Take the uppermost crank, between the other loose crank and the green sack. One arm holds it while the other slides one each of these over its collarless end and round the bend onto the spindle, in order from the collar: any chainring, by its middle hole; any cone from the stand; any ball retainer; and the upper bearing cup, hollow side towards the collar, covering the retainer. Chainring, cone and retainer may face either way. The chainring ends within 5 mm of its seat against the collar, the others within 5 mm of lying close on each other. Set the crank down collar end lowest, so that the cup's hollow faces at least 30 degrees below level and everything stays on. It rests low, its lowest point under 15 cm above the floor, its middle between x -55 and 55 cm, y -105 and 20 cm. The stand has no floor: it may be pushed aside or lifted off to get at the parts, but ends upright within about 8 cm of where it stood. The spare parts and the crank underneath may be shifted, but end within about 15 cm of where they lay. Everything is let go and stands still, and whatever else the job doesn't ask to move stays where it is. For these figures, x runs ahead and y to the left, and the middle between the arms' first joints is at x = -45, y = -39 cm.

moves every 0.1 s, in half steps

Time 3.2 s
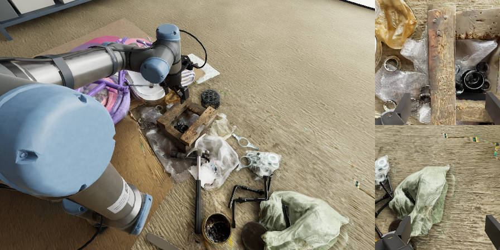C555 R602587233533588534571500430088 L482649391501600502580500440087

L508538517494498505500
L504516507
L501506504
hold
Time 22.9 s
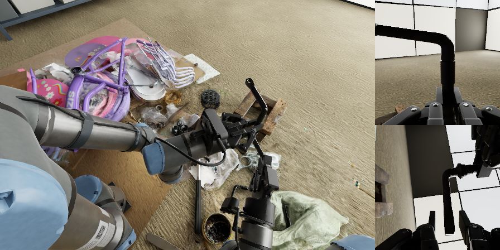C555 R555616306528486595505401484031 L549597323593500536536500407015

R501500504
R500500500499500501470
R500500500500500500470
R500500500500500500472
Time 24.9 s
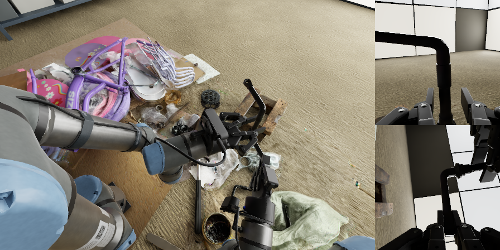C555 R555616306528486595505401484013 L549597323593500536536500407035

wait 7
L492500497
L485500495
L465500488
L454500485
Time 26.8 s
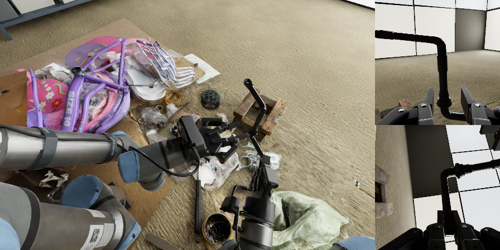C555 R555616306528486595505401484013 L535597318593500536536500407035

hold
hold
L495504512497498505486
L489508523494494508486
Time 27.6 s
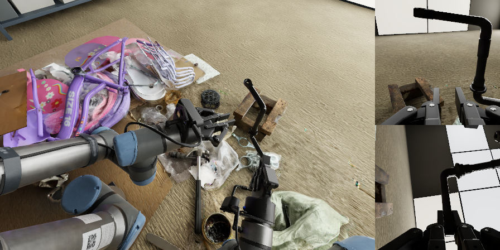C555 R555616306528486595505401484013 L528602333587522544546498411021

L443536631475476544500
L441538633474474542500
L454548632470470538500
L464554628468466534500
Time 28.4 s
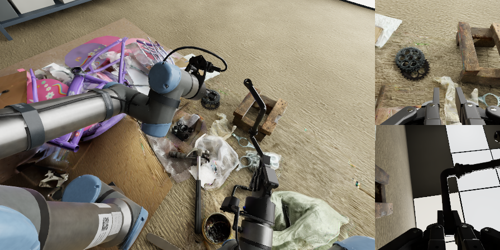C555 R555616306528486595505401484013 L519625379545573552583488445021

L532600608456444510500
L531602607456444510500
L531602607456444510500
L531602607454444509500
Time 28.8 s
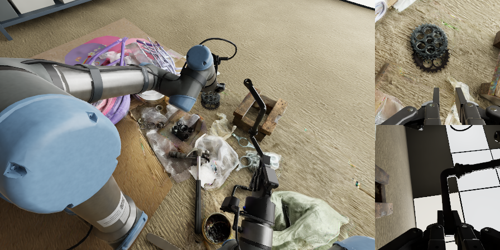C555 R555616306528486595505401484013 L525644399523589540597483482021

L531600607456444510500
L531600607454444512500
L527600605456446510500
L528600601457448509500
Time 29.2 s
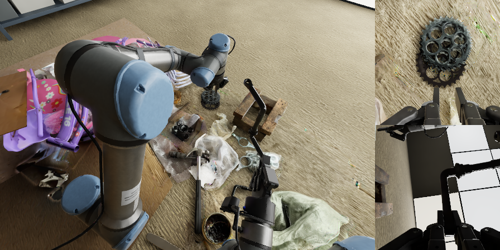C555 R555616306528486595505401484013 L531662418506598518597490521021

L524596583464456508500
L520592571471464507500
L512576543480476505500
L507564529489484502500
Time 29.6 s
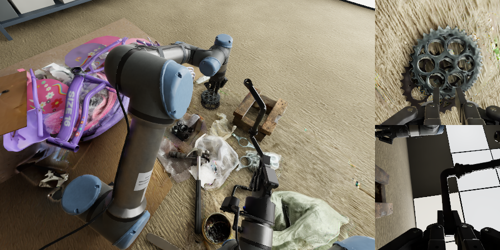C555 R555616306528486595505401484013 L534677429500600501591500542021

L502540511496494501500
L500528506
L500512503
L499508501
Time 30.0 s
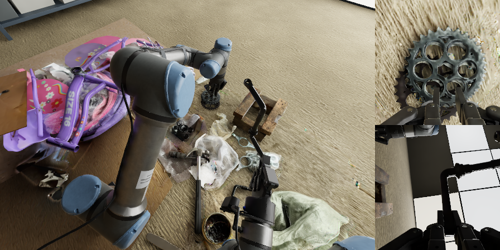C555 R555616306528486595505401484013 L534682430500600500590500543021

L499504501
hold
hold
L499508501
L499512501
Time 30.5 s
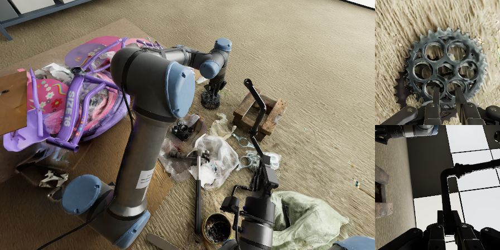C555 R555616306528486595505401484013 L534682431500600500590500543021

L499522499499498499500
L499528499
L499528499
L500522500
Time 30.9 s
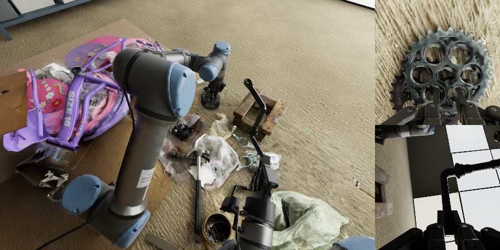C555 R555616306528486595505401484013 L534686431500600500590500544021

L499514499
L500510497
L500504497
hold
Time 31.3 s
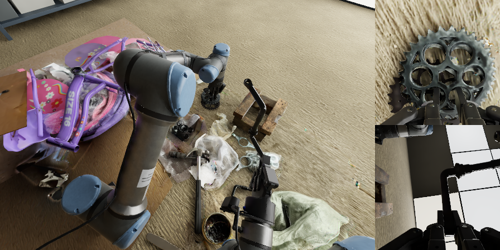C555 R555616306528486595505401484013 L534688430500600500590500544021

L500502500499500501491
L500502500499500501491
L500500500500500500491
hold
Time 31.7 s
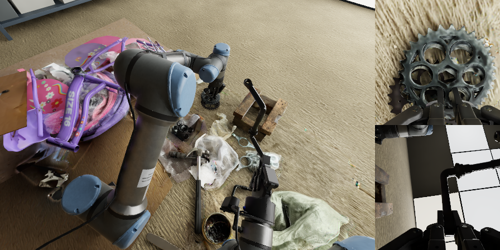C555 R555616306528486595505401484013 L534688431500600500590500544012

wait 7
L500502497
L500504497
L500504497
L500504497
L500504497499500501487
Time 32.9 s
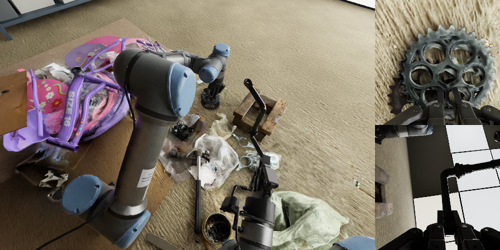C555 R555616306528486595505401484013 L534688431500600500590500544012

L500504497499500501487
L500504497499500501487
L501504499500500500489
L501504499500500500489
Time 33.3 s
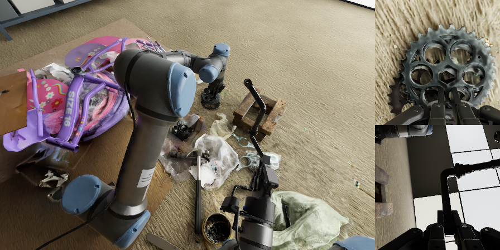C555 R555616306528486595505401484013 L534688431500600500590500544010

L501504499500500500489
L500504497
L500504497
L500504497
L500504497
L500504497
L500504497
L500504497
L500504497
L500504497
L500504497
L500504497
L500504497
L500504497
L500504497
L500504497
L500504497
L500504497
L500500497
L500498497
L500486494
L500476492497500500490
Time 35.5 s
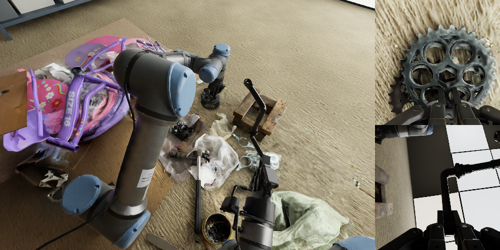C555 R555616306528486595505401484013 L534687430500600500590500544010

L504456480492500497490
L507442469486502494490
L509424449481502490490
L508418434475502487490
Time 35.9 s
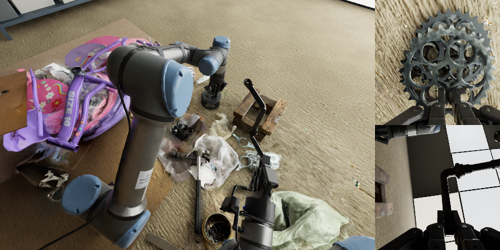C555 R555616306528486595505401484013 L535677423504599490590501544010

L511408413467502484490
L513404403460502482490
L513396397457504482490
L512394396457504482490
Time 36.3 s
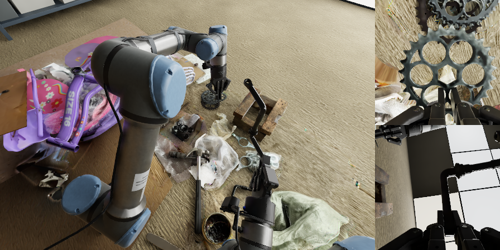C555 R555616306528486595505401484013 L537660405514592465591502542010

L510388400459504481490
L508384404459502481490
L505378412460502479490
L502374415459502481490
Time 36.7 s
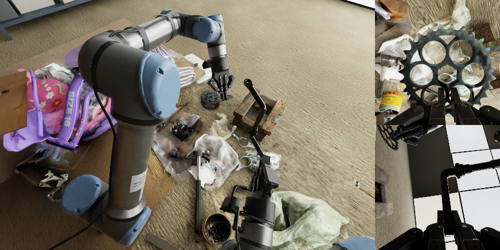C555 R555616306528486595505401484013 L538640387523577441592502539010

L499370421461502481490
L499370423460502482490
L497366430463502482490
L494364436463504482490
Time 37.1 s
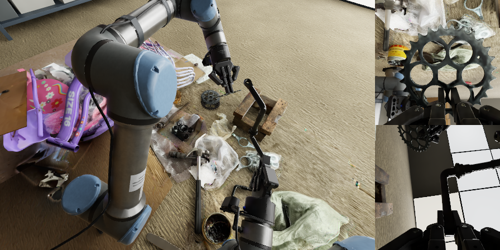C555 R555616306528486595505401484013 L538616373530557423593502538010

L491362441463504482490
L489362446463502482490
L489364451461502484490
L487366455464502484490
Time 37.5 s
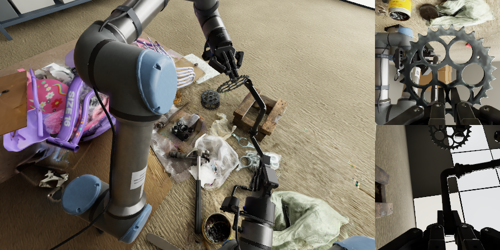C555 R555616306528486595505401484013 L536591363533533412593501536010

L490384458468502485490
L494398460472502487490
L498426462479502492490
L501442465485502492490
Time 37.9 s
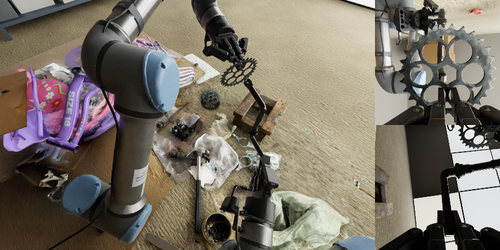C555 R555616306528486595505401484013 L535574356534515407594500534010

L503470468492500497490
L504480472
L505492479
L505496485
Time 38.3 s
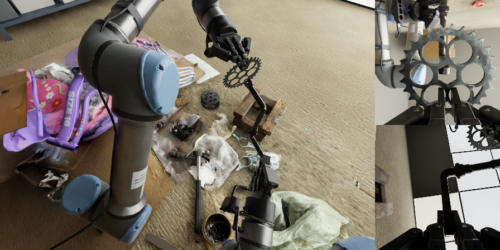C555 R555616306528486595505401484013 L535571351534512407594500535010

L503498492
L500496494
L500496497
L500496497
L500496497
L500496497
hold
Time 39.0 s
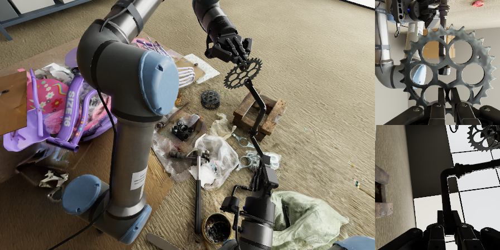C555 R555616306528486595505401484013 L536571351534512407594500534010

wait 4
L500500497500500497490
L500498494
L501498486500502494490
L502498482502502493490
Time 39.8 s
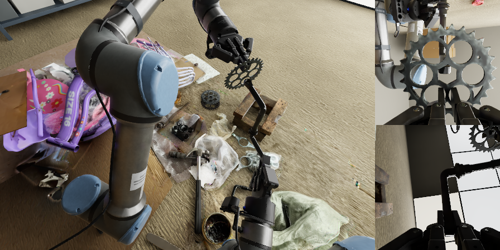C555 R555616306528486595505401484013 L536570349534512407594497534010

L504502478
L506502476
L509504474
L509504474
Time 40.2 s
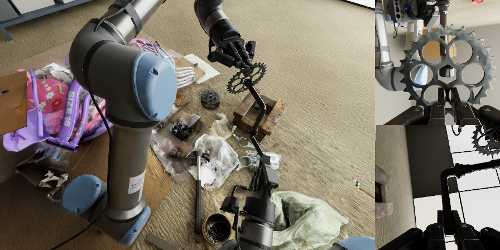C555 R555616306528486595505401484013 L537570344534512407594495534010

L512506471
L513506467
L517506456
L519508449
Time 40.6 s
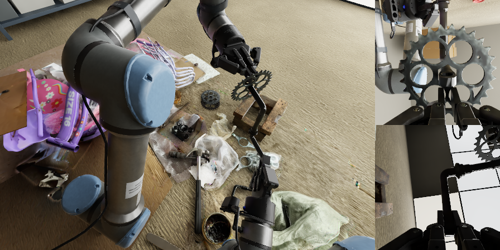C555 R555616306528486595505401484013 L540571338534512407594495534010

L519508446
L519508446
L517506453501500501490
L515506460504500502490
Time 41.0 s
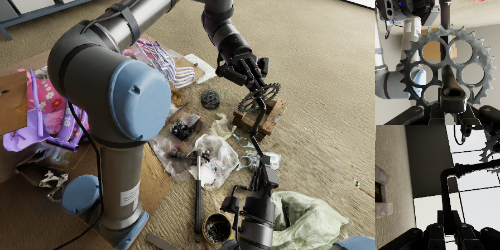C555 R555616306528486595505401484013 L543572328534513407594495534010

L512506471517498507490
L510506475529498512490
L507506478544498517490
L507506478551498519490
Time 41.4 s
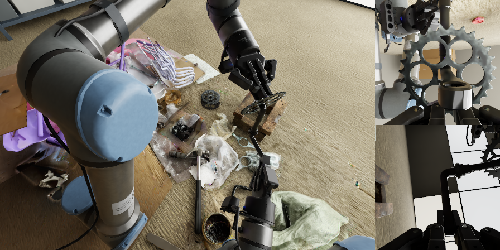C555 R555616306528486595505401484013 L545574324533534412594495534010

L505508479558498520490
L507510481558496520490
L507516483558496520490
L507516483557496522490
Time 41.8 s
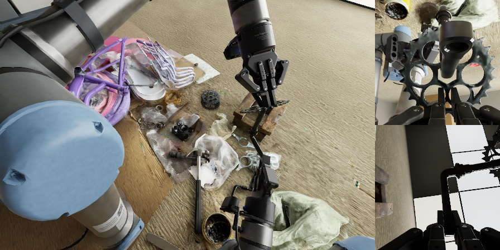C555 R555616306528486595505401484013 L546575320528568432594495534010

L505518485557498522490
L505520485558498523490
L505522490558498520490
L505522490560496522490
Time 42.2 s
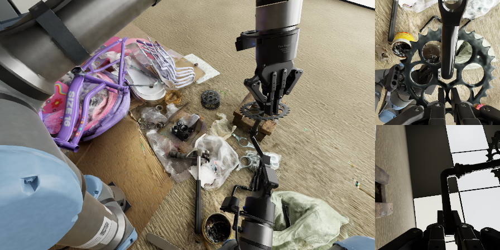C555 R555616306528486595505401484013 L547579318518591463594495533010

L503524495558496520490
L503526495556496520490
L501528499542498514490
L501528499529498512490
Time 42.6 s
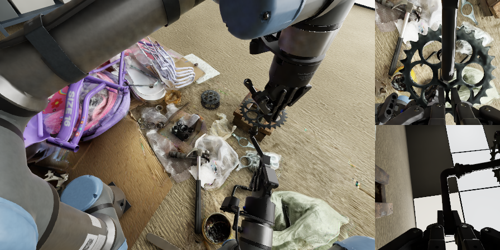C555 R555616306528486595505401484013 L547583317508599493594495534010

L503538500514500506490
L503548500505500503490
L504560502
L503560500
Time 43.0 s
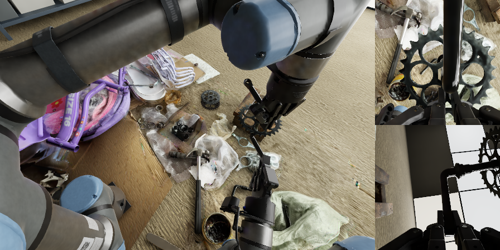C555 R555616306528486595505401484013 L548592316506600498594495533010

L503558500
L504556499
L504542499
L503534500
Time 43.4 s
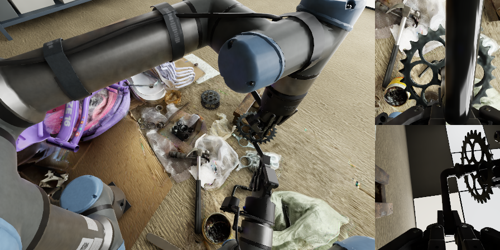C555 R555616306528486595505401484013 L549601316506600498594495533010

L500522500
L500516500
L500506500
hold
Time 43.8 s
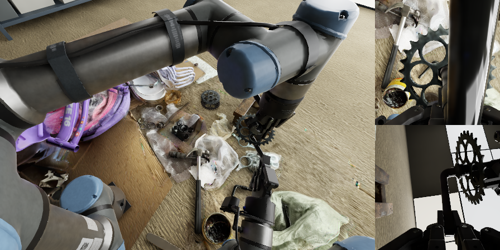C555 R555616306528486595505401484013 L549603316506600498594495533010

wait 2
L501504501
L501504501
L501508501
L499510501
L499508501
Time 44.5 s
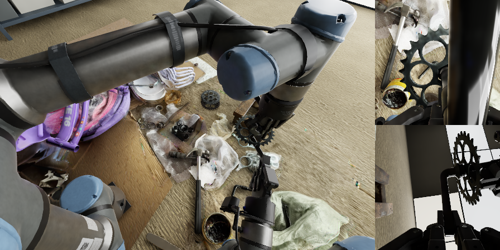C555 R555616306528486595505401484013 L549604316506600498594495533010

L499506501
hold
hold
L500500503500500500514
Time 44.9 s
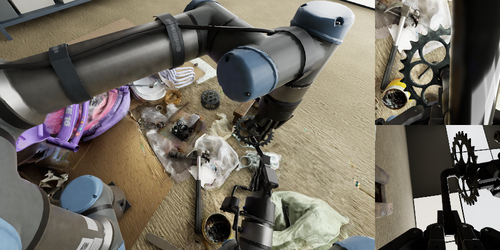C555 R555616306528486595505401484013 L549605316506600498594495533010

L500500503500500500511
L500500503500500500511
L500500500
hold
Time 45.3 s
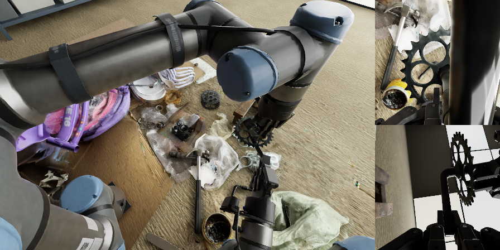C555 R555616306528486595505401484013 L549605316506600498594495533021

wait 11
L500494500
L500490500
L499470501
L499454501
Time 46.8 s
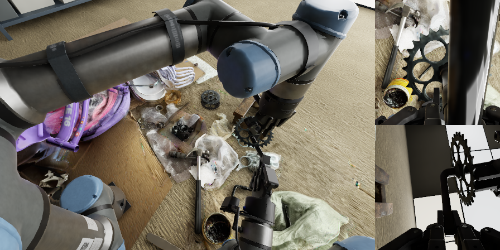C555 R555616306528486595505401484013 L548602316506600498594495533021

L497422503
L496402504
L485390510
L478390517
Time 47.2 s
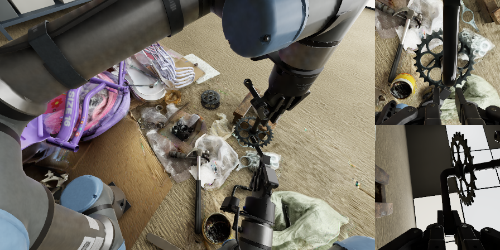C555 R555616306528486595505401484013 L547584317506600498594495533021

L458412534501500501500
L446432548
L420464569503502506500
L408478580503502506500
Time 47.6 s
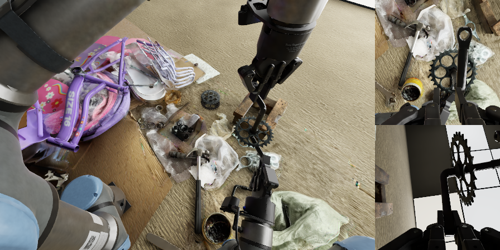C555 R555616306528486595505401484013 L536573327504600499594497533021

L399506585504498507500
L402520582504494507500
L412550576506484510523
L421570568508478512523
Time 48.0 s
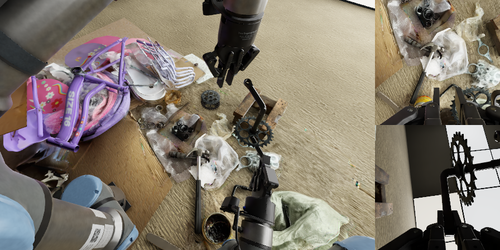C555 R555616306528486595505401484013 L519578341498600502592501538027

L433602557510466515523
L438618550513460518511
L443634548514456519500
L442634546514456519500
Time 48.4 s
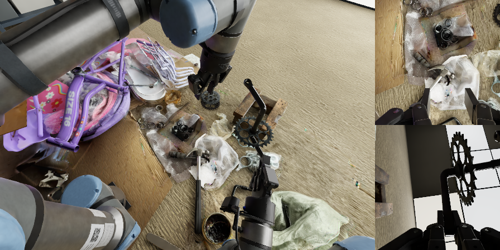C555 R555616306528486595505401484013 L507600351486599508580507560044

L443636548513454518500
L444636545514454519500
L445638546514454519500
L445638544514456519500
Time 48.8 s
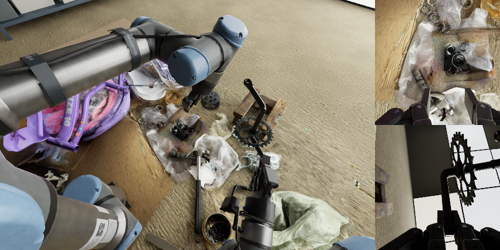C555 R555616306528486595505401484013 L497625359471595511558509581044

L445638546513454518500
L444640545513454518500
L444638545514454519500
L445638544514456519500
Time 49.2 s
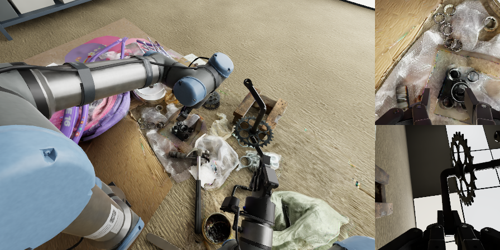C555 R555616306528486595505401484013 L487650367457590509531506595044

L451630538513460518500
L456624534510464515500
L467602524506474510500
L476584518504482507500
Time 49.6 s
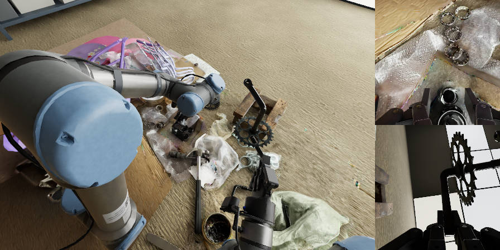C555 R555616306528486595505401484013 L480671373448586504511501599044

L488552508503492503500
L493534504
L497512500
L497506500
